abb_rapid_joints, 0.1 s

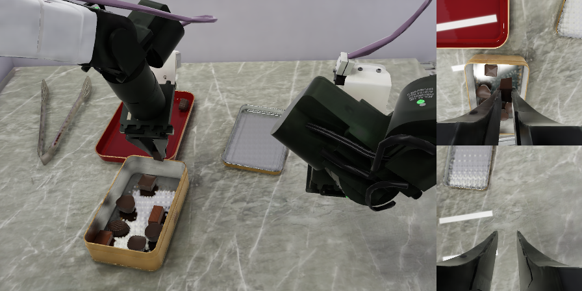R joints 60 70 43 -37 50 56, 214 -139 138, 81 -12 -58, -15 -99 1, 27. L joints -32 96 67 -38 -8 -24, 309 123 102, 41 -8 -91, -12 -99 4, 16. Camera -138 12 516, 73 2 -68, 0 -100 -2
T_ROB_R: MoveAbsJ [60.1,69.9,43.1,-37.0,49.7,56.5], vmax, fine, tool0;
T_ROB_R: g_MoveTo 26.8;
T_ROB_L: MoveAbsJ [-32.2,95.7,66.8,-37.7,-8.4,-24.3], vmax, fine, tool0;
T_ROB_L: g_MoveTo 15.8;

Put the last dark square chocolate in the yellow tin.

T_ROB_R: g_MoveTo 25.9;
T_ROB_L: MoveAbsJ [-33.5,100.1,59.2,-25.4,-5.5,-19.6], vmax, fine, tool0;
T_ROB_L: g_MoveTo 8.9;
